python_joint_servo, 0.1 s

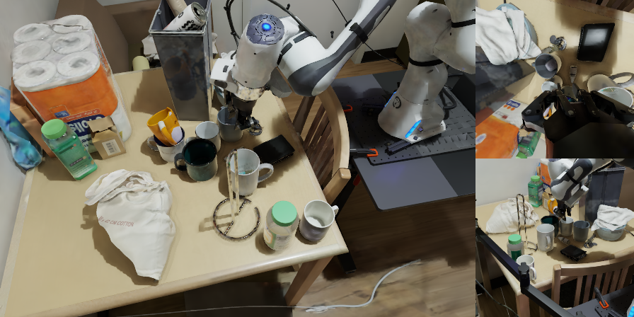R joints 18 12 -12 -123 -21 140 1, 590 21 158, 14 -26 -96, -32 90 -29, 35. Camera 692 619 802, -11 -58 -81, -98 19 -1
arm.servo_j([0.319, 0.210, -0.212, -2.155, -0.370, 2.440, 0.025])
arm.gripper.move(0.035)

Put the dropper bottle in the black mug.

arm.servo_j([0.315, 0.282, -0.204, -2.228, -0.394, 2.548, -0.005])
arm.gripper.move(0.043)
